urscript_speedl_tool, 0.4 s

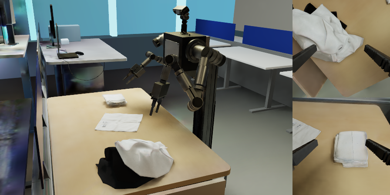R -173 657 2203, -73 62 -28, -38 -3 92, 92. L 45 607 1428, -27 96 -11, 36 21 91, 92. Base. Head 0 34. Camera 862, 0 34 94, 100 0 0

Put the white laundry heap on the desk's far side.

speedl(in_tool([0.000, 0.000, 0.000, 0.00, 0.00, 0.00]), a=5) # right
rq_move(0) # right
speedl(in_tool([0.000, 0.000, 0.000, 0.00, 0.00, 0.00]), a=5) # left
rq_move(0) # left
set_base([0.041, -0.013, 0.000])
set_head([0.00, 0.00])
